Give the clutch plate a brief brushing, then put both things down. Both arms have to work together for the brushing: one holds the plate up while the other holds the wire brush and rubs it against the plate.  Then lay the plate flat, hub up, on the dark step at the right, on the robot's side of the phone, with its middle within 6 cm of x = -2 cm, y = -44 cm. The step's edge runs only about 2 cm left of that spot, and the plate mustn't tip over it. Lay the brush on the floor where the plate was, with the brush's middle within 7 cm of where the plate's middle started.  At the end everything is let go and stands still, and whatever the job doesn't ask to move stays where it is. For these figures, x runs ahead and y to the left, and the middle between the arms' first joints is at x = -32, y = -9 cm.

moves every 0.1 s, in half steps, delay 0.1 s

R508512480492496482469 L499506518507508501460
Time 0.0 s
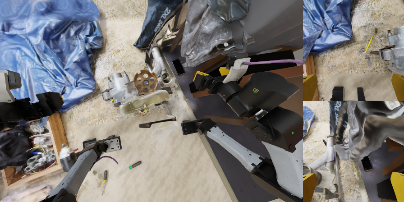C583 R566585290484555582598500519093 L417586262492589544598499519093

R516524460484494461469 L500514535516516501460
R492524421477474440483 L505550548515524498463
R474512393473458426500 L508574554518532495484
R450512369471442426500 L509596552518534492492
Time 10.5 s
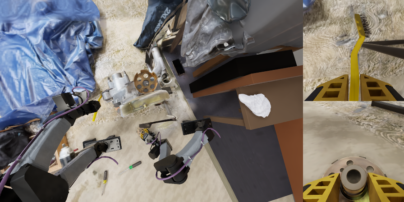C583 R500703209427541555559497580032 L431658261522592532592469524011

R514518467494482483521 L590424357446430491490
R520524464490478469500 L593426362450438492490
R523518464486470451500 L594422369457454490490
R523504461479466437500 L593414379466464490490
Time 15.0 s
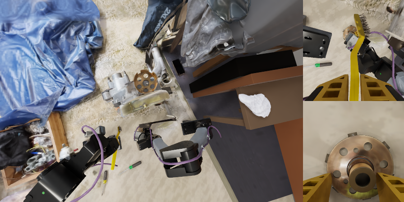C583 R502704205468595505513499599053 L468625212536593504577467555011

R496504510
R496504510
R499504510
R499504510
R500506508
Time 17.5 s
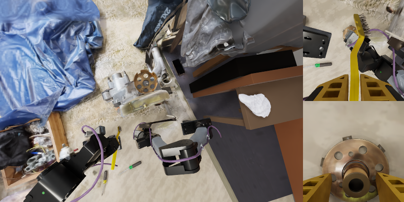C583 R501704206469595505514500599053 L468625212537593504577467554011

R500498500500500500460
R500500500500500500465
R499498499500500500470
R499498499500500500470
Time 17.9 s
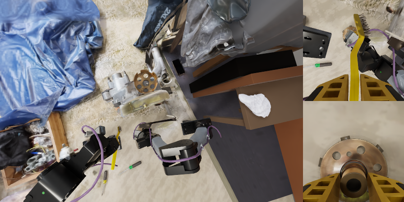C583 R501704206469595505514500599031 L468625212537593504577467554011

R499498499500500500470
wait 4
R503490500
R504480501
R498444496499496507490
R491410492496492516490
R481356482493486537490
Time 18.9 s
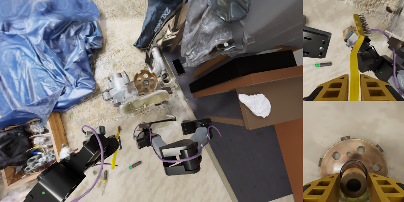C583 R503703207471595505514499599031 L468625212537593504577467554011

R461314472489482556490
R456292462487476573490
R454286452486472583490
R466290452486468588490
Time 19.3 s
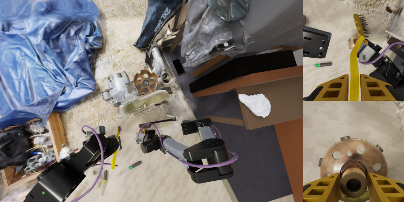C583 R504681205454589499507504600031 L468625212537593504577467554011

R474292454486466588490
R479292470485464593490
R480286481483462594490
R479292505482466595490
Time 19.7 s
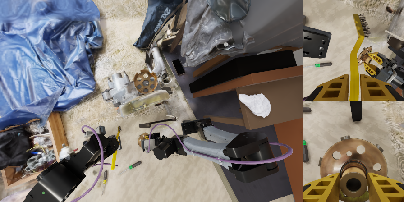C583 R506658201430570486489509599031 L468625212537593504577467554011

R477294528483472594490 L501500499499498499490
R478312545486480588490 L510492493501500493490
R482326549492484582490 L519486485501502487490
R486346544495488572490 L537464469506512473490
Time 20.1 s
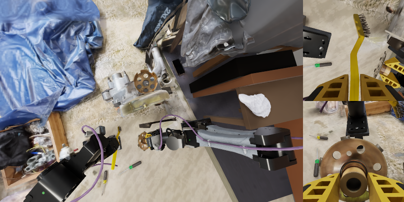C583 R505639209414546476480512597031 L469624212537593504577467554011

R489362541499490565490 L551446454511522459490
R492370520504486564490 L559430448515528451490
R494376503508482562490 L563424450515530449490
R497390489509482555490 L561436467509524461490
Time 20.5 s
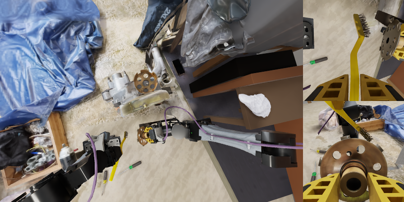C583 R504630218408532475478512597031 L475618204553585501578450537011

R498400487510486548490 L558448485508514474490
R498412490509490544490 L548460504504500484490
R498418493507494539490 L543470510501494490490
R498418496507494539490 L529480513500490492490
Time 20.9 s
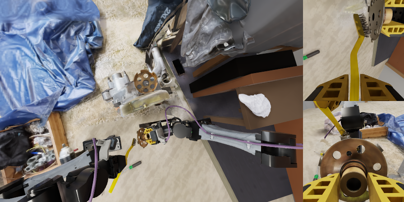C583 R503627217408526471473510596031 L482611199562578495576441527011

R498422496507496537490 L517484514503492491490
R499426499505496535490 L512486511504494493490
R497434500504498531490 L509486508504494493490
R496450502504500523490 L509488508504496493490
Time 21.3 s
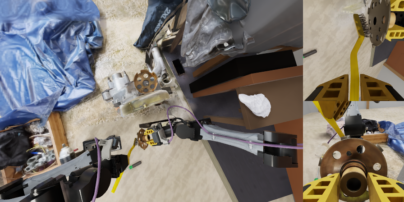C583 R504623216407520470470506595031 L484611200563578495576441529011

R496464502503500517490 L509488508504494493490
R496476502502500513490 L507488507503496494490
R496484502500500508490 L506490505
R499494501 L503494503
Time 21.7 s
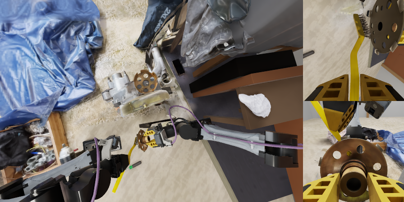C583 R503617216406512469469502595031 L485610200564577497574440530011

hold
R499508501
R499510501
R499510501
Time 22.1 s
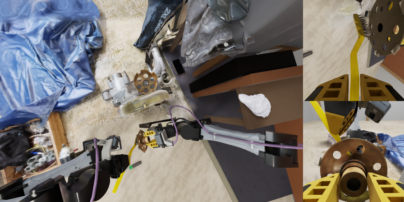C583 R503616216405510469469501595031 L486609201565576498573439530011

R499510501
R500510500
R500508500
R500506500
R500504500
R500504500
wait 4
L509496503
L520490508
L529486510
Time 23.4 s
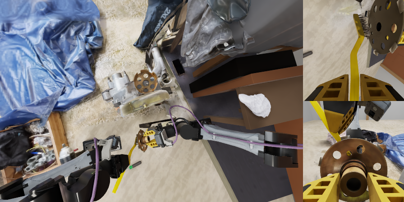C583 R503617216405510469469502595031 L486609201565576497573439530011

L536482511
L538490521
L535502530
L531512534
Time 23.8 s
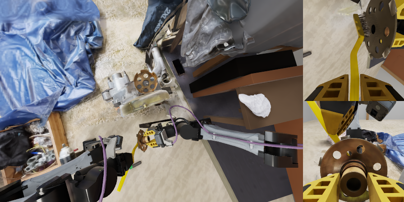C583 R503617216405511469469502595031 L490609203563577498574440531011

L529520530501506496490
L523506508501510496490
L522486491501510496490
L517456467501510493490
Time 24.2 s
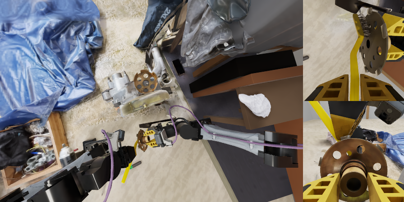C583 R503617216406511469469502595031 L491611207562578500574441533011

L511430450501506493490
L510422454501502493490
L507430469500496492490
L513466501500492492490
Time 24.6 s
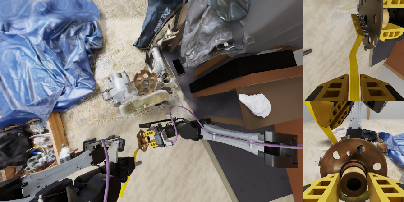C583 R503617216406511468468502595031 L491604199562579495577442527011

L521490522501492493490
R499504501 L526518543503494491490
R499502501 L532540557504496493490
L530540547507502493490
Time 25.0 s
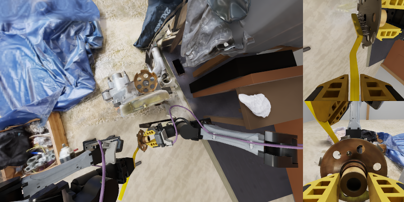C583 R503617217405511469469502595031 L491604202562579497575442533011

L529528530505510491490
L532520522504514490490
R499494499 L531500507504512490490
R499494499 L531482493504512490490
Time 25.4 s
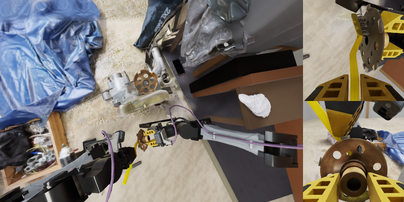C583 R503618217406512470470503595031 L492610207561579500575443534011

R499494499 L526450469505510488490
R499494499 L520424453504508487490
R499494499 L517416456502504486490
L510424469501498484490
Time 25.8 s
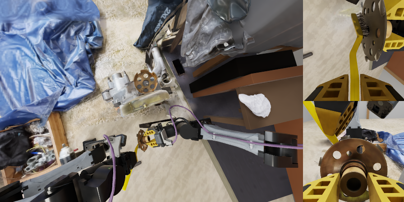C583 R503617216406511469469502595031 L492607202560580497577444529011

R499504501 L514458497501494487490
R499506501 L518482516501494487490
R499508504 L524510539502496489490
R499508501 L529534554504498487490
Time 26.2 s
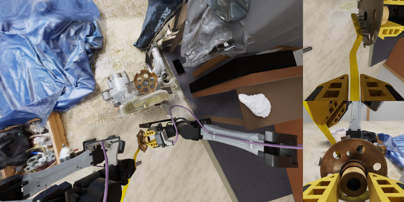C583 R503616216405510469469502595031 L491603199561579495577444531011

R500506500 L530532547508502488490
L537522534508510486490
R500494497 L539510523507514487490
R500490497 L536494509505512486490
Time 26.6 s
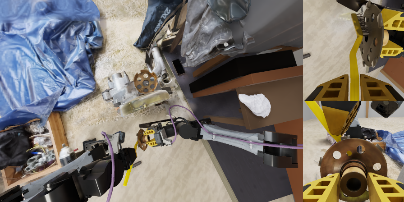C583 R503618217405513470470503595031 L492610207560580499575444535011

R499490499 L532476495505512486490
R499490499 L523448472507510484490
R499488499 L517424453507510484490
R499488499 L514416453504506484490
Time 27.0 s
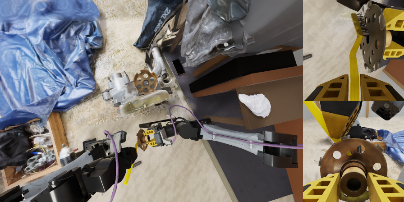C583 R503618217406513469469503595031 L492610205559581498577445532011

R499492501 L510422466501498484490
L514454497501494484490
L519480518502494486490
R499502504 L525510540502496486490
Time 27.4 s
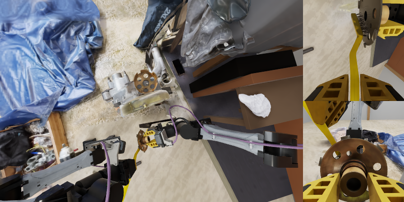C583 R503617216406510468468502595031 L492604199559581495578445529011

L530532556504498487490
L530530547507502487490
L535520533507510487490
R500494497 L539514523507514487490
